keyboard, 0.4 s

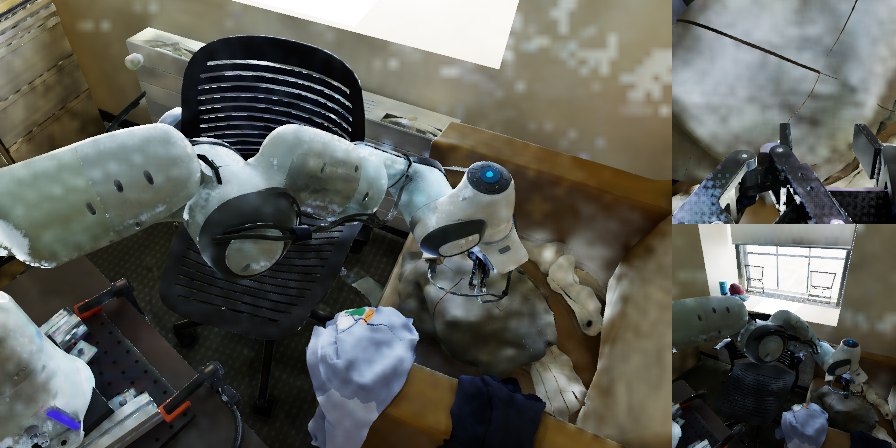R 310 933 616, 20 98 9, 37 -16 91, 49. Camera 1070, 0 78 63, 100 0 0

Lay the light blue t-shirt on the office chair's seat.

> a9 r41 s7 x1
